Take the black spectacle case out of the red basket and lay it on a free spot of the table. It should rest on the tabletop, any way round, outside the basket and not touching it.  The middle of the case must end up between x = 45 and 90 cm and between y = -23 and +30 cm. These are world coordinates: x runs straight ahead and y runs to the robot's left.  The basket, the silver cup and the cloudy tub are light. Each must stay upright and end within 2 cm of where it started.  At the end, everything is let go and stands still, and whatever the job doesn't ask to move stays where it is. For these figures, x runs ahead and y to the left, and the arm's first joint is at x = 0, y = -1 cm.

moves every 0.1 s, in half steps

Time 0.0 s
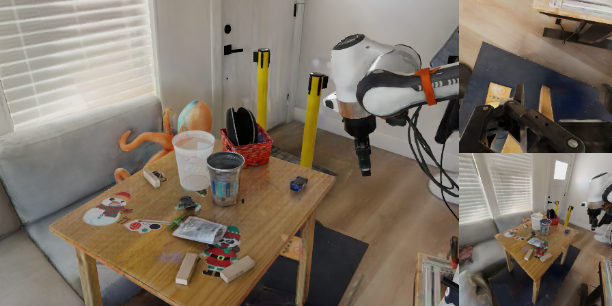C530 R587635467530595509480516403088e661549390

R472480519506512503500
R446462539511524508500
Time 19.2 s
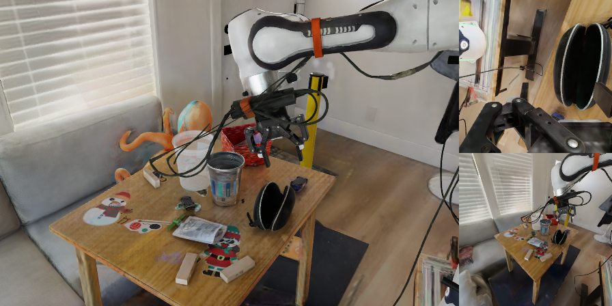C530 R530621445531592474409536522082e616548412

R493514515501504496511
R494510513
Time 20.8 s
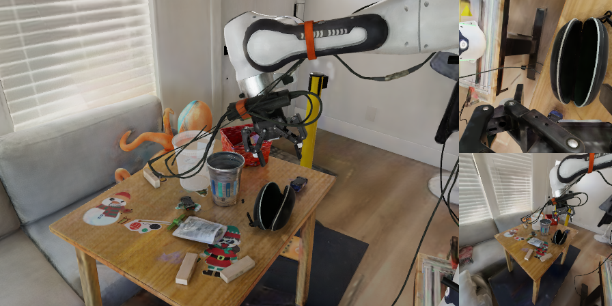C530 R529623447532591474411538524088e614549413

hold
hold
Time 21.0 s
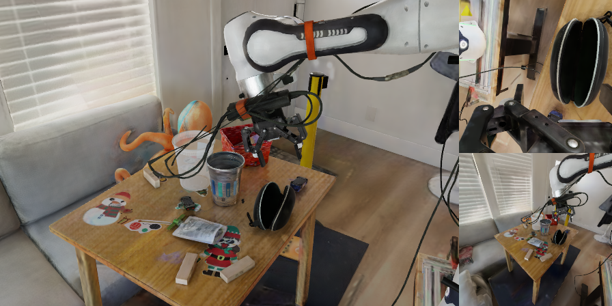C530 R529623447532591474410538524088e614549413

hold
hold
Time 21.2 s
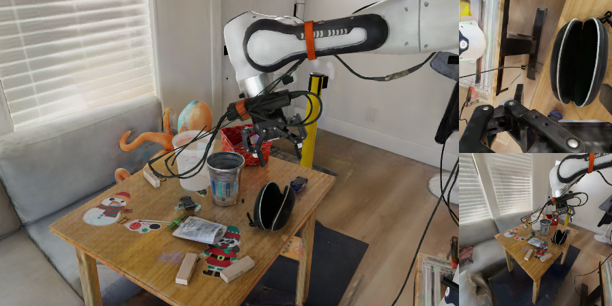C530 R529623447532591474410538524088e614549413

hold
hold
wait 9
done
